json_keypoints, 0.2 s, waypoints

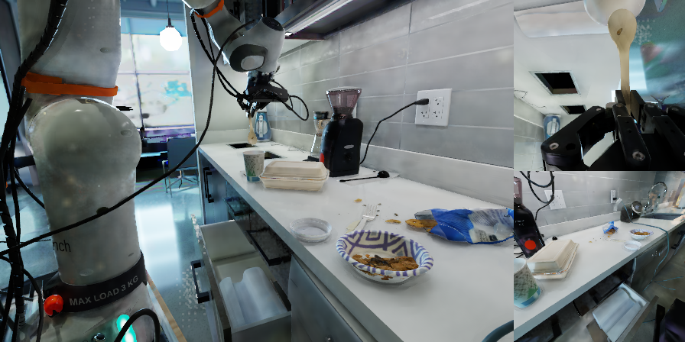R 565 413 263, 20 67 -71, -95 31 3, 10. Camera -13 -449 290, 55 80 -24, 82 -58 -4
{"arm": {"points": [541.0, 332.3, 348.5, 579.1, 408.6, 262.7, 550.9, 417.8, 263.5]}}

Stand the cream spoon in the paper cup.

{"arm": {"points": [536.5, 327.7, 343.9, 573.4, 404.7, 259.0, 554.3, 411.2, 259.0]}}
